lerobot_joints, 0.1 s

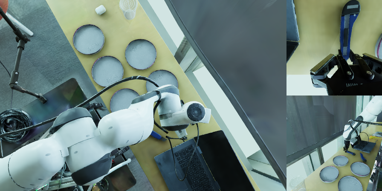R joints -2 68 -8 -75 17 147 -22, 724 -108 25, 8 1 -100, -6 100 0, 28. Camera 500 -61 1185, 7 12 -99, 87 -49 0
{"j1.pos": -1.8, "j2.pos": 67.9, "j3.pos": -8.5, "j4.pos": -74.6, "j5.pos": 16.9, "j6.pos": 146.7, "j7.pos": -22.1, "grip.pos": 31}

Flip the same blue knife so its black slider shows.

{"j1.pos": -1.8, "j2.pos": 67.8, "j3.pos": -8.5, "j4.pos": -74.7, "j5.pos": 16.9, "j6.pos": 146.7, "j7.pos": -22.1, "grip.pos": 5}
